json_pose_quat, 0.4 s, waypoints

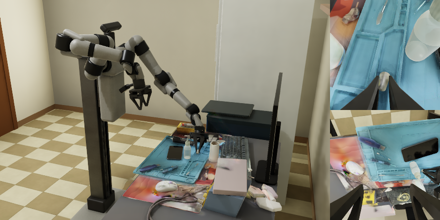R 292 -265 309, 17 -2 -98, 12 99 0, 59. L 529 -90 25, 12 -75 -65, -99 -16 0, 12. Camera 900 -1663 843, -31 89 -34, 94 33 0
{"right": {"position": [0.292, -0.265, 0.309], "rotation": [0.087, 0.057, 0.995, -0.007], "gripper": 0.059}, "left": {"position": [0.529, -0.090, 0.025], "rotation": [0.270, 0.691, -0.590, 0.318], "gripper": 0.012}}

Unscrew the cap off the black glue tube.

{"right": {"rotation": [0.087, 0.058, 0.994, -0.007], "gripper": 0.060}, "left": {"position": [0.529, -0.094, 0.020], "rotation": [0.272, 0.687, -0.592, 0.321], "gripper": 0.000}}
